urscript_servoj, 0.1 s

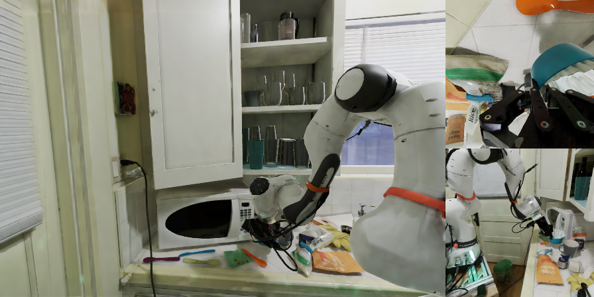R joints -60 22 47 -134 -94 141 146, 536 -186 99, 29 -53 -80, 96 19 22, 11. Camera -74 448 563, 85 -52 -9, -53 -85 -2
servoj([-1.0527, 0.3782, 0.8155, -2.3413, -1.6411, 2.4674, 2.5548])
rq_move(224)

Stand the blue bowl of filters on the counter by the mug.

servoj([-1.0371, 0.4713, 0.7961, -2.3215, -1.7616, 2.4396, 2.6408])
rq_move(255)
